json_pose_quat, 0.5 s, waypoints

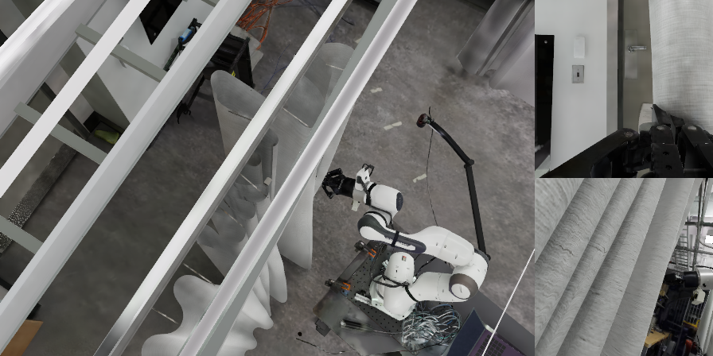R 516 -73 588, 88 28 -38, -30 95 0, 5. Camera 248 540 2854, 18 -20 -96, -75 -66 0
{"arm": {"position": [0.516, -0.073, 0.588], "rotation": [0.551, -0.128, 0.821, 0.084], "gripper": 0.005}}

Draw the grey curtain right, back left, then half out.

{"arm": {"position": [0.492, 0.010, 0.597], "rotation": [0.561, -0.156, 0.806, 0.109], "gripper": 0.000}}
